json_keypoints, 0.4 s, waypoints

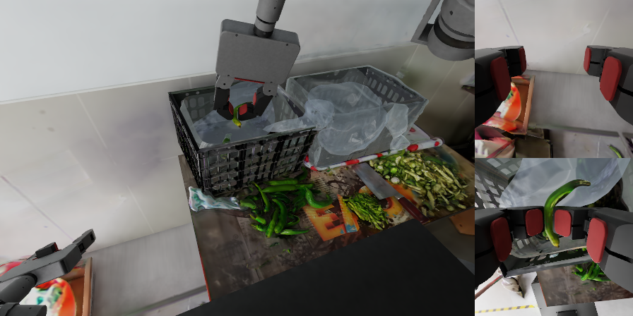R 701 -229 289, 32 8 -94, -30 -94 -18, 3. L 704 437 -129, 74 4 -68, 4 -100 -2, 106. Base. Head -20 46. Camera 133 -20 710, 66 -25 -71, -34 -94 0
{"right": {"points": [662.4, -238.3, 402.3, 704.0, -218.5, 290.9, 697.2, -239.6, 286.9]}, "left": {"points": [615.9, 432.5, -47.6, 706.5, 374.4, -130.1, 702.0, 500.3, -127.3]}, "base": [0.0, 0.0, 0.000], "head": [-0.351, 0.797]}

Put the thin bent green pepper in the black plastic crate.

{"right": {"points": [680.0, -238.4, 319.6, 713.3, -221.0, 205.1, 707.0, -241.0, 202.2]}, "left": {"points": [616.1, 432.6, -47.5, 706.5, 374.6, -130.2, 702.1, 500.5, -127.3]}}
